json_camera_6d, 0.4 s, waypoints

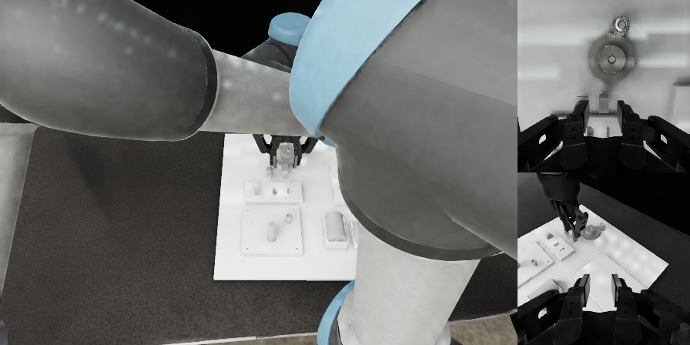R 268 -44 796, -52 11 85, 70 -52 49, 26. L 54 -27 948, 0 70 71, 100 0 0, 34. Camera 717, 0 -70 -72
{"right": {"position": [0.268, -0.044, 0.796], "rotation": [-0.491, -0.850, -0.191, 0.700, -0.516, 0.493], "gripper": 0.026}, "left": {"position": [0.054, -0.027, 0.948], "rotation": [0.000, -0.713, 0.702, 1.000, 0.003, 0.002], "gripper": 0.034}}

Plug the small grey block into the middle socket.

{"right": {"position": [0.268, -0.044, 0.796], "rotation": [-0.491, -0.850, -0.192, 0.701, -0.516, 0.492], "gripper": 0.026}, "left": {"position": [0.054, -0.034, 0.941], "rotation": [0.000, -0.714, 0.701, 1.000, 0.001, 0.000], "gripper": 0.033}}
